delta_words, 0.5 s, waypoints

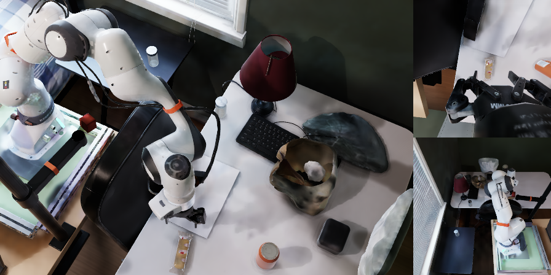R -76 1465 466, -1 99 -14, 99 -1 -16, 87. Camera 1541, 0 88 47, 100 0 0

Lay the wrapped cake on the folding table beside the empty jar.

R left 1 down 52 near 44 tipleft 1 open 1
